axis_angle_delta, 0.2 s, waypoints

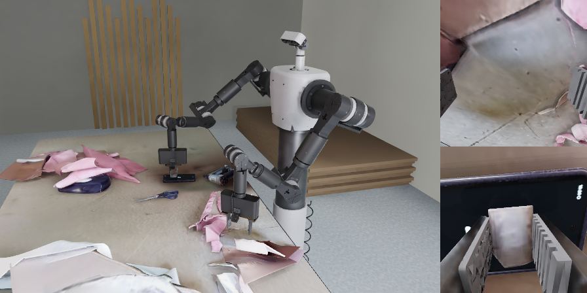R 578 -230 33, 0 1 -100, 95 -30 0, 24. L 475 425 70, -1 -3 -100, 68 -74 1, 80. Camera 985 1618 874, -32 -88 -34, -94 34 0

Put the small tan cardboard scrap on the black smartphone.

right position: 0.7 0.7 0.3; rotation: 0.16 -0.15 0.98 1.1; gripper: 0.0
left position: 0.0 0.0 0.0
